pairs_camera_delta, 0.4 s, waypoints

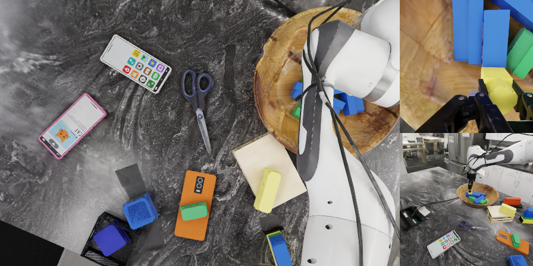R 319 -183 892, 0 -2 100, -99 16 0, 31. Camera 972, 0 1 -100

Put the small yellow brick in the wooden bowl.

position x=-4 y=+2 z=+5 rotation rx=-0.8 ry=-0.6 rz=-0.1 grip=+15
